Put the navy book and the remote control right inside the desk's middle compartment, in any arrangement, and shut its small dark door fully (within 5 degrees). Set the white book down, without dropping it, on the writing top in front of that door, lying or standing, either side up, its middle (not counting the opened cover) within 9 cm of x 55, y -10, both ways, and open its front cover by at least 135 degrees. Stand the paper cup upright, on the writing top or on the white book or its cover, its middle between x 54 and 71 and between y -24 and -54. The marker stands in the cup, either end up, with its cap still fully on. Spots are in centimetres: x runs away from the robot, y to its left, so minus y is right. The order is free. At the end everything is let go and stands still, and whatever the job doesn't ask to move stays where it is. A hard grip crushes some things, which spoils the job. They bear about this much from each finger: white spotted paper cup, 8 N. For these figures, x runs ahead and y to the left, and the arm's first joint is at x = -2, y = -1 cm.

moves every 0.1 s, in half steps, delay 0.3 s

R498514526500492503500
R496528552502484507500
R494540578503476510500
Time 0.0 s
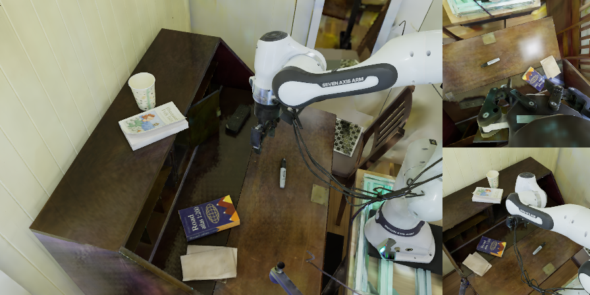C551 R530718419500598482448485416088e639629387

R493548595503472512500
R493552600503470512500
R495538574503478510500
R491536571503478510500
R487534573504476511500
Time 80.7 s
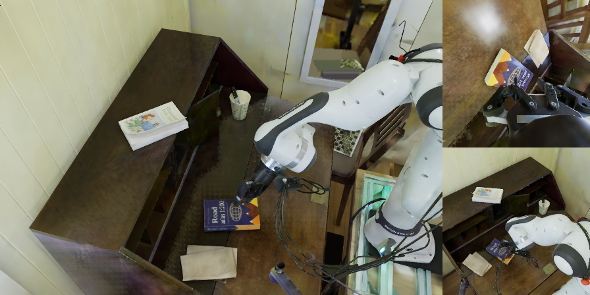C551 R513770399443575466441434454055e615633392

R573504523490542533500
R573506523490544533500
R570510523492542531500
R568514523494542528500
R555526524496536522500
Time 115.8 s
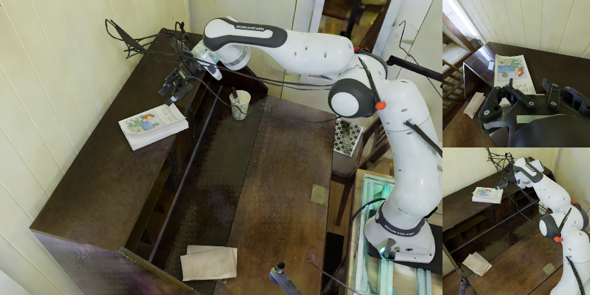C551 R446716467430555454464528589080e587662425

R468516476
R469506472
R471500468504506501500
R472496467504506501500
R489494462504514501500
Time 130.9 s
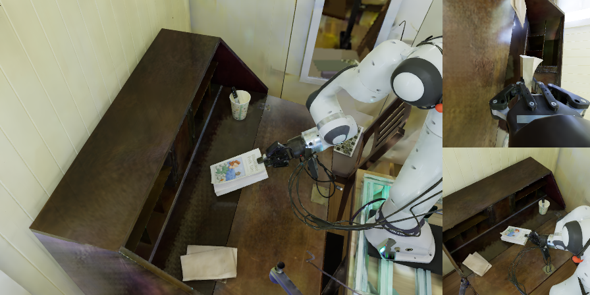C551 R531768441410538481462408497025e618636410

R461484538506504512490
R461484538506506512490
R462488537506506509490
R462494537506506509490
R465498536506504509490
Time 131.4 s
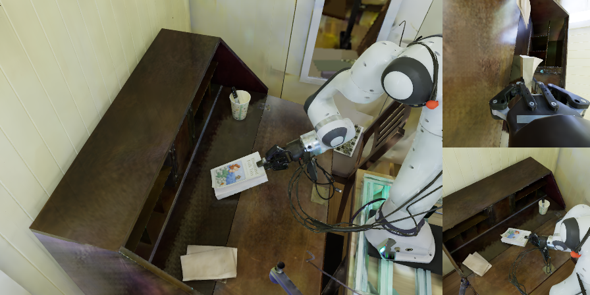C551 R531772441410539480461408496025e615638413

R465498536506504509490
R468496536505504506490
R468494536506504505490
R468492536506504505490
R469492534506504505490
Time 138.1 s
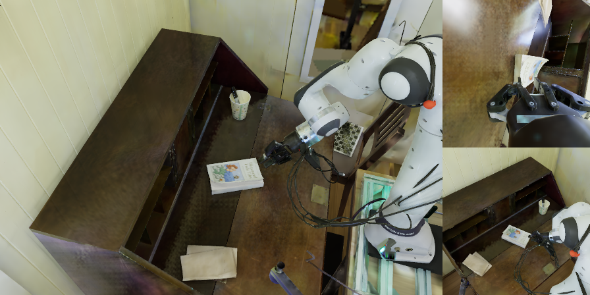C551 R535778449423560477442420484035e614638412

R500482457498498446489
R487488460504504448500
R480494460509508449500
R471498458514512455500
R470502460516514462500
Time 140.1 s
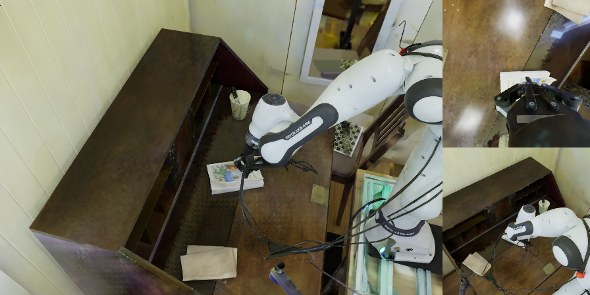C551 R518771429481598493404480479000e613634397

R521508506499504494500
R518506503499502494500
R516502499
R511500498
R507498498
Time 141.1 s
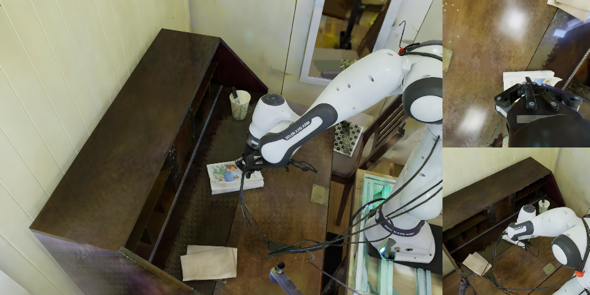C551 R520772430484598493403482482000e613634397

R503496500
R503496500
hold
hold
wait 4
R487510480
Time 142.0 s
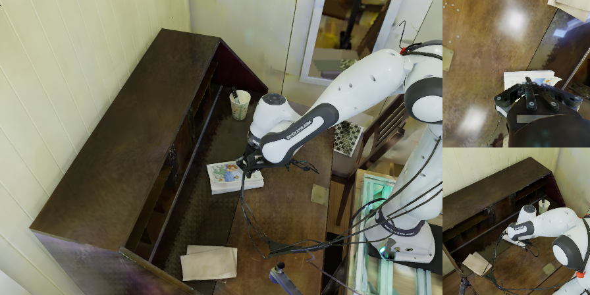C551 R521772430483598493403482482000e613634397

R476520459
R468532446
R462544441
R463556457
R465564473
R470566493
R475564504
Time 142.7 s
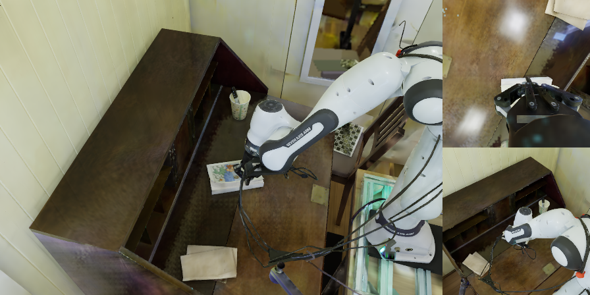C551 R519774423485599492403484481000e611635397

R474556508
R473546510
R470538513
R469532514
R472528514
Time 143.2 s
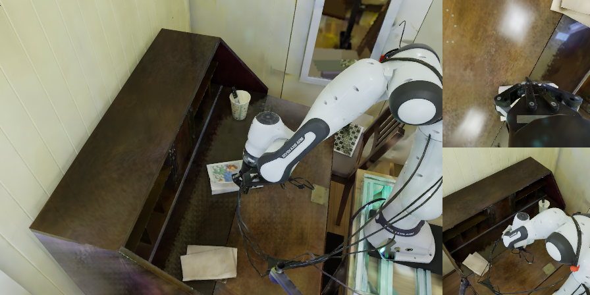C551 R518783420486599492403484481000e605638399

R474526518
R474526521
R475526524
R476524522
R476520519
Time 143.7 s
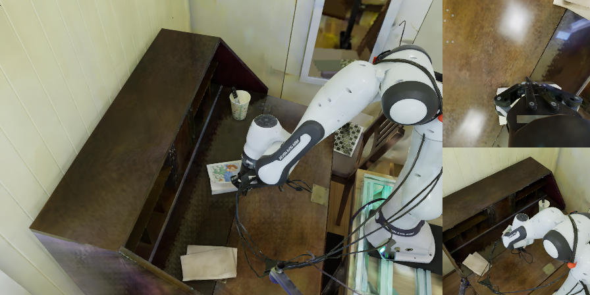C551 R517786421486599492403484482000e602639400

R476518515
R478516513
R479516512
R479516512
R483514510
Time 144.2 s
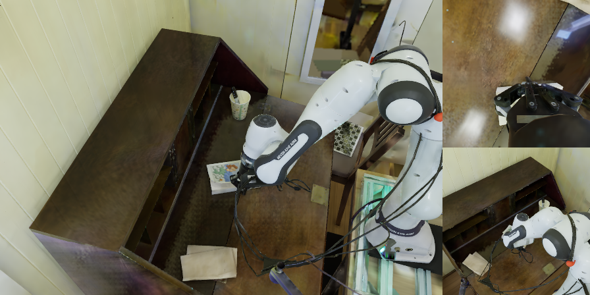C551 R517787422486599492403484482000e601640402

R488512506
R492506501
R495500496
R498496496
R501496496
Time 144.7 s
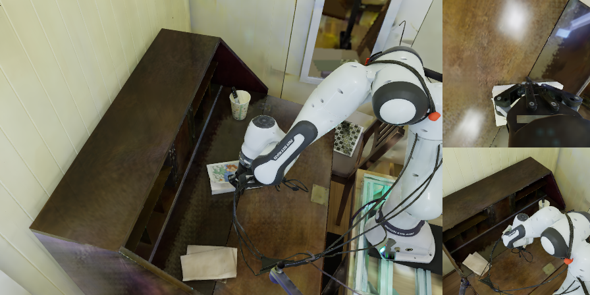C551 R515790424484598493403483481000e599642403

R502496497
R504496498
R503496500
R504496501
R503496500
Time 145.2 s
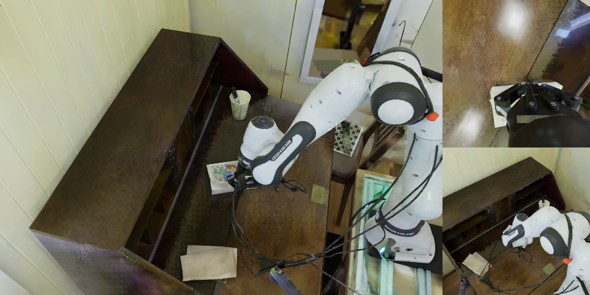C551 R514790424483598493403482481000e598642403

R503496500
R504496498
R504496498
R502496504
R503496510
R502492514
R501486516
R500476517
R498466519
R498456519
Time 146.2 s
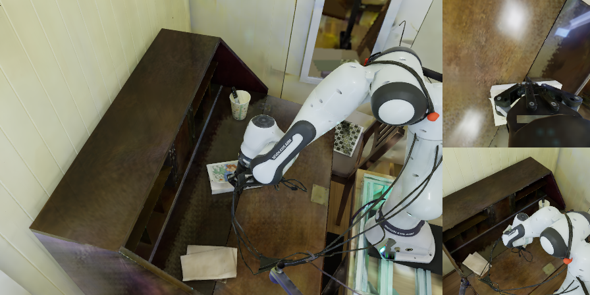C551 R514789425483598493403482481000e599642403

R500452520
R499446524
R498444529
R498440536
R497438543
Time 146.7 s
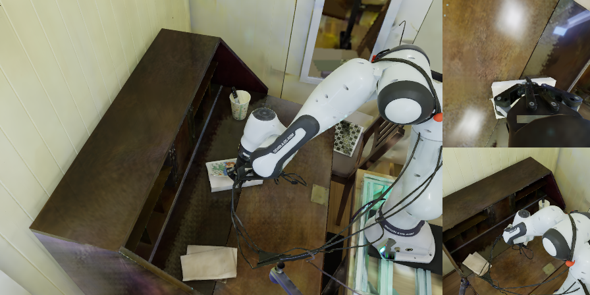C551 R513783428482598494404481482000e602640401

R495436556
R494436568
R493446582499500494500
R493458592500500493500
R495474584500498493500
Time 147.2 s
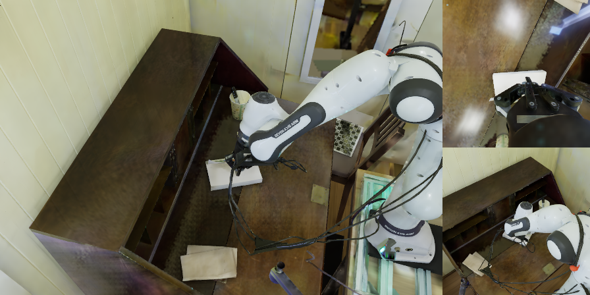C551 R511771434481598493404480483000e607637400

R492486587499496492500
R489498592499496492500
R486506595499496492500
R484518601499498492500
R482528604499498492500
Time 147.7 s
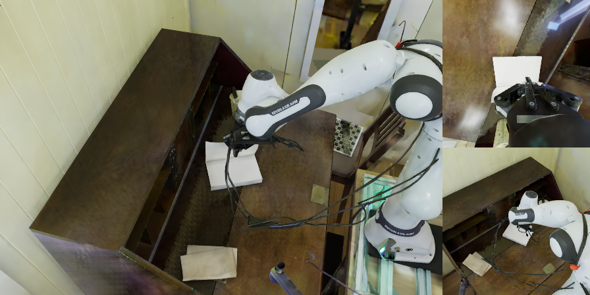C551 R509762448480598493404479483000e609637402

R481534601499498492500
R480546600499496492500
R481554598499496492500
R483556590498498493500
R485558576498498493500
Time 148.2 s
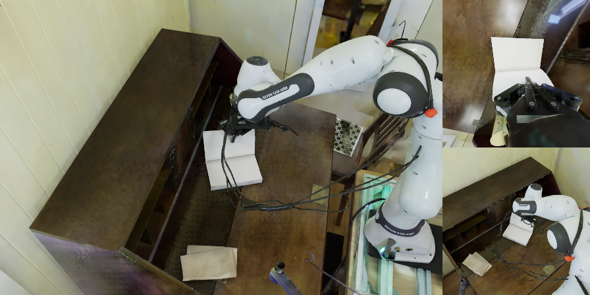C551 R506762465480598494404479483000e604641408

R486556562498498493500
R487552550495498494500
R490546543495498494500
R493540535496498495500
R497534530495500496500
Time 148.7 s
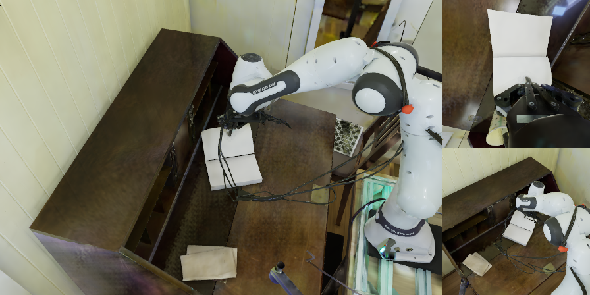C551 R504769478481598495403481482000e597647415

R498532526495500496500
R499532524495500496500
R498532523495500496500
R498532523495500496500
R499530522495500496500
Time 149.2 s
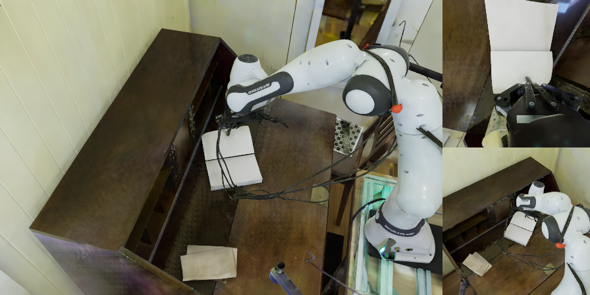C551 R503773482482598495403481482000e594651418

R500526517495500496500
R502522514495500496500
R502520511495500496500
R503518510495498496500
R503518510495498496500
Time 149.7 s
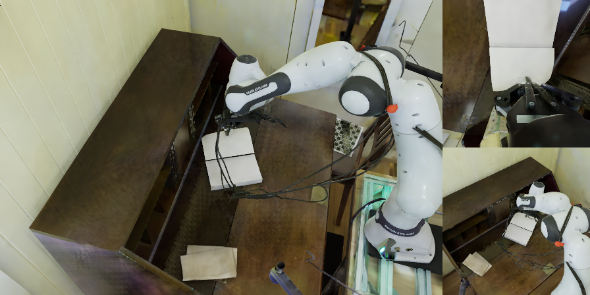C551 R502775484482598495403482482000e592653420

R503516510
R501512506
R499506502
R497500498
R498496496
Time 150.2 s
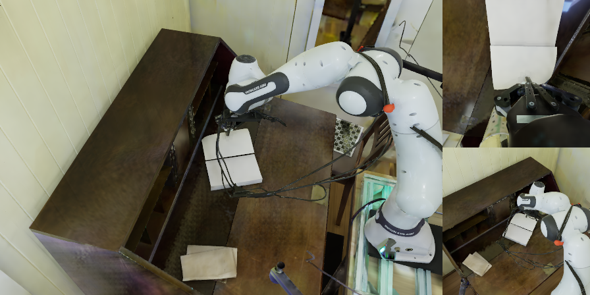C551 R503777485484598494403483482000e592655421

R501496496
R502498497
R504498498
R506498499
R506498499
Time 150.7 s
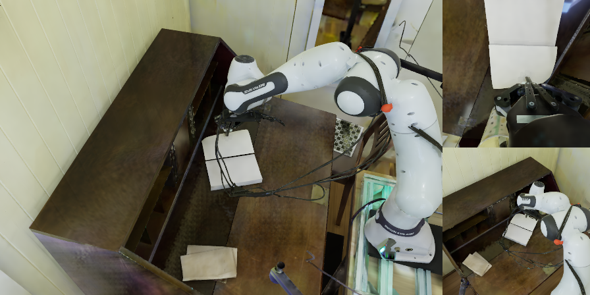C551 R502778485484598493403482482000e591655422

R506498499
R504498498
R504498498
R504498498
R504470498
R504444498
R508416489
R513400480
R526404459501502498540
R539416439501504498540
R552426414502504497540
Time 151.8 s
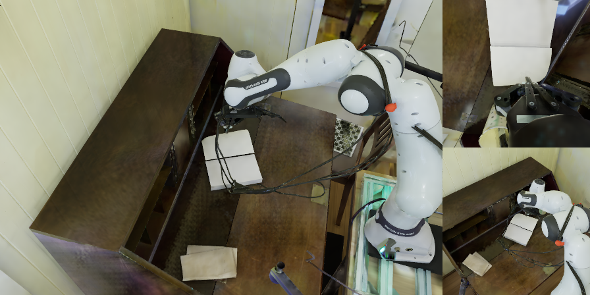C551 R501771485483598492404482481000e593653420

R561430396502506497540
R567428385502506497540
R572424381502506497540
R565436401502506497540
R554452425501506498540
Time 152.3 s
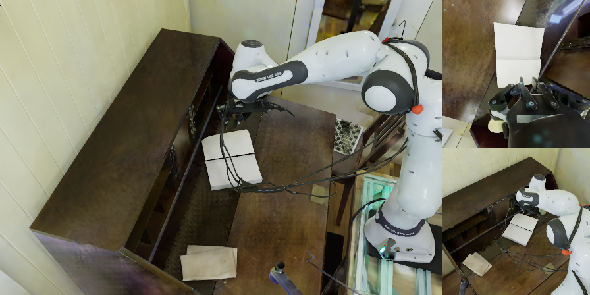C551 R506755473483598491404481480034e603642411

R543468447503506500532
R532480464503506500523
R523486472501504498515
R514490478501504498506
R510492480
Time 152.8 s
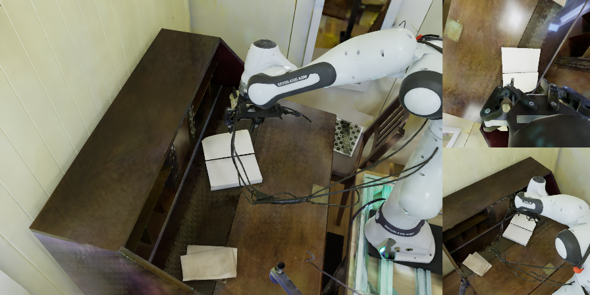C551 R514745458483598492404482480079e616634401

R510492480
R510492480
R508490479
R508492483
R505492486
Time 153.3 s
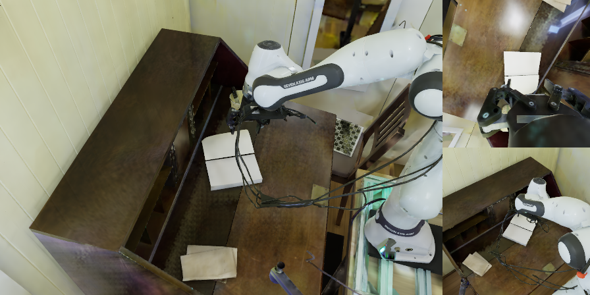C551 R517743454484598492404482480089e619633398

R503494492
R502496494
R501496496
R501496496
R500496497
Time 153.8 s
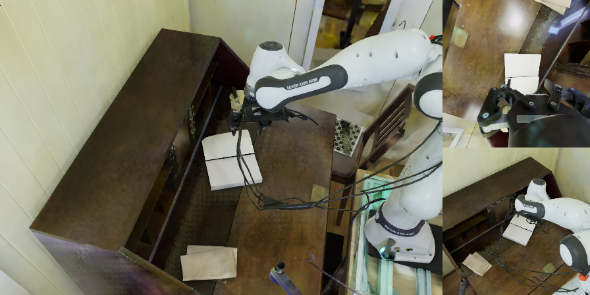C551 R518743452484598492404482480089e621632397

hold
hold
hold
hold
hold
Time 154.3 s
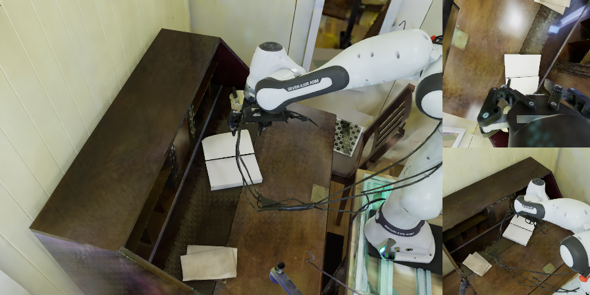C551 R518742451484598492403483482089e621632397

hold
hold
hold
hold
hold
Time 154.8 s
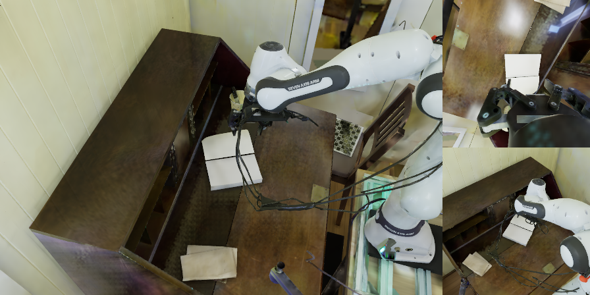C551 R518742452484598492403483482089e621632396

hold
hold
hold
hold
hold
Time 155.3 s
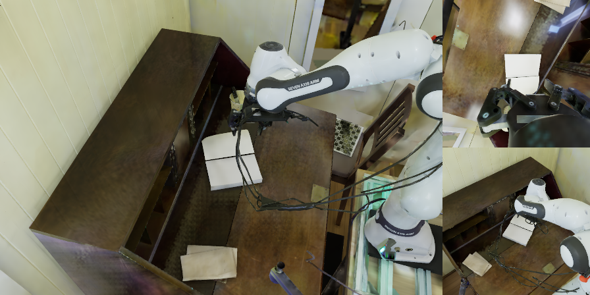C551 R518742452484598492403483482089e621632396

hold
hold
hold
hold
hold
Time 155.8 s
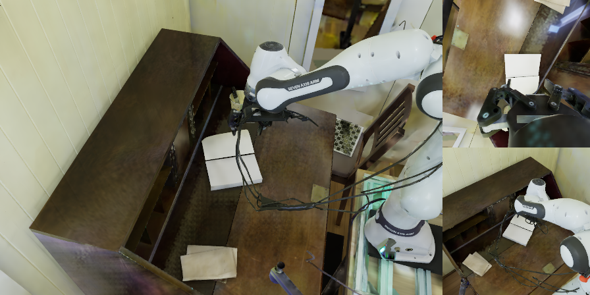C551 R518742452484598493403483482089e621632396

done
